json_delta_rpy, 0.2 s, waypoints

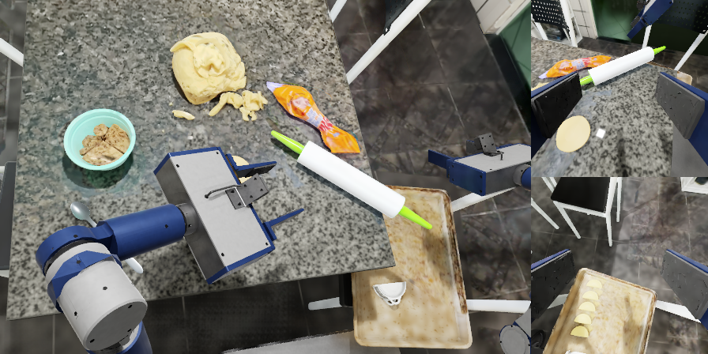R 553 -313 19, 61 4 -79, 13 -99 5, 84. L 460 103 164, 30 -78 -55, -94 -35 -2, 73. Camera 290 222 695, 34 -18 -92, -15 -98 13

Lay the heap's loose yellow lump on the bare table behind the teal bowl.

{"right": {"position": {"x": 6.4, "y": 15.7, "z": 33.0}, "rotation": {"roll": 2.4, "pitch": -1.6, "yaw": 5.4}, "grip": 0.97}, "left": {"rotation": {"roll": 0.0, "pitch": -0.1, "yaw": -0.1}, "grip": 0.86}}
